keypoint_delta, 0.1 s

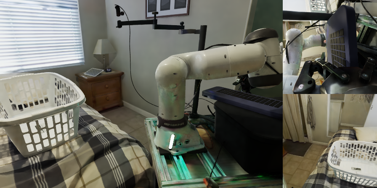R 504 302 873, -87 36 -34, 34 93 13, 86. Camera 513, 0 34 94, 100 0 0

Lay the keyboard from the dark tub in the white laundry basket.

R490509509500504500502503502
